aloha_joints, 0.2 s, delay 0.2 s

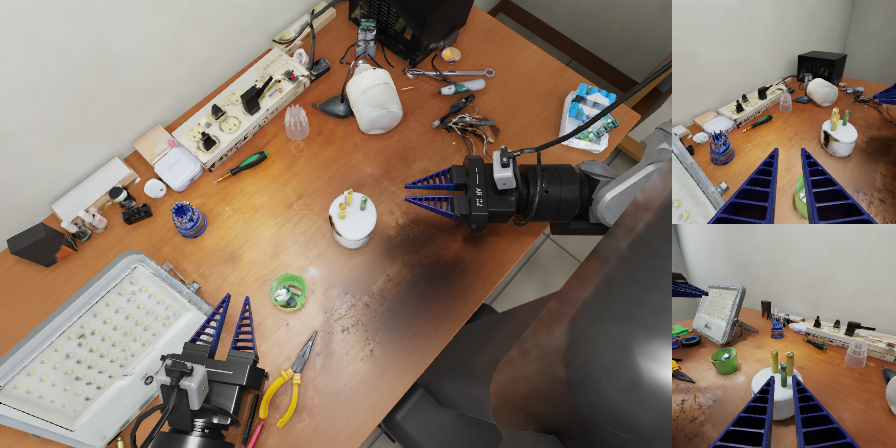R joints -7 -56 75 -111 113 44 47, 259 -61 135, 74 67 -5, 67 -74 0, 20. L joints -29 89 -87 -99 -134 58 -98, 308 242 187, 58 -80 -15, -81 -59 1, 24. Camera 154 213 720, 24 -25 -94, -71 -70 0
[-0.507, 1.559, -1.519, -1.735, -2.338, 1.011, -1.707, 0.23, -0.120, -0.984, 1.309, -1.929, 1.976, 0.760, 0.817, 0.19]

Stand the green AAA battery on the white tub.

[-0.507, 1.559, -1.519, -1.735, -2.338, 1.011, -1.707, 0.22, -0.115, -0.993, 1.311, -1.937, 1.977, 0.763, 0.815, 0.18]
